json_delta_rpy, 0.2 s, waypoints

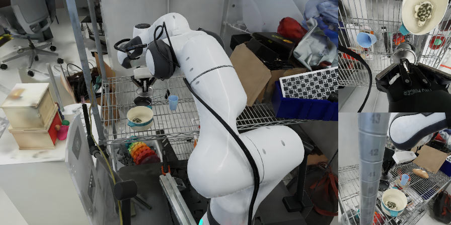R 760 206 95, 10 3 -99, -15 99 1, 16. Camera -336 197 858, 76 -8 -64, -10 -99 0

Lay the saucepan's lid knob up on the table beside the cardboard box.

{"arm": {"position": {"x": -32.4, "y": -76.9, "z": 18.5}, "rotation": {"roll": -0.4, "pitch": 1.5, "yaw": -3.5}, "grip": 0.00}}
